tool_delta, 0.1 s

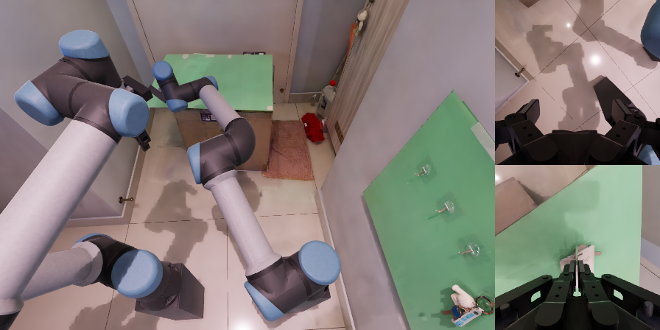R -390 812 1011, -20 81 55, -79 -46 40, 3. L -328 549 471, -2 100 1, 79 2 -61, 85. Camera 847, 0 82 57, 100 1 0

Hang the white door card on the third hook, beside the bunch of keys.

R499502497500500500497 L500500500
